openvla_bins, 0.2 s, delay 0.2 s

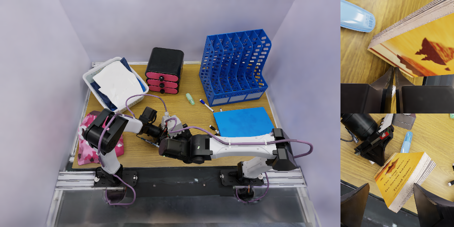R 29 122 828, -27 -28 92, 87 -47 11, 70. L -8 167 990, 84 42 35, 24 29 -93, 3. Camera 962, 0 -49 -87

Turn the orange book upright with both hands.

118 125 130 128 128 128 207 123 126 121 117 131 127 10
